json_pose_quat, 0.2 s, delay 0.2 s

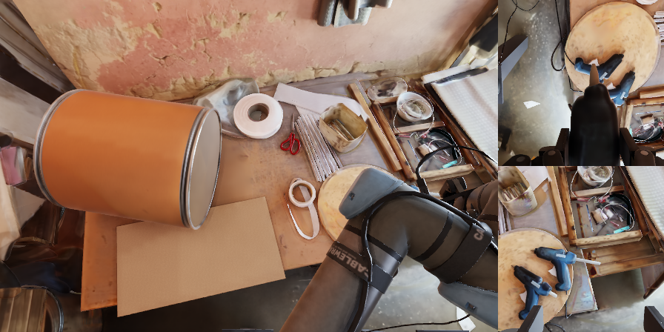R 373 -367 431, 48 -1 -88, 2 -100 2, 87. L 300 -109 479, 19 -24 -95, 97 18 14, 48. Camera 133 298 1058, 45 0 -89, 0 -100 0
{"right": {"position": [0.373, -0.367, 0.431], "rotation": [0.007, 0.969, 0.010, 0.246], "gripper": 0.087}, "left": {"position": [0.300, -0.109, 0.479], "rotation": [0.150, 0.638, 0.755, -0.032], "gripper": 0.048}}

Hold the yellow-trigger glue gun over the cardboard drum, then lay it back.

{"right": {"gripper": 0.088}, "left": {"position": [0.287, -0.110, 0.566], "rotation": [0.201, 0.585, 0.785, -0.045], "gripper": 0.008}}
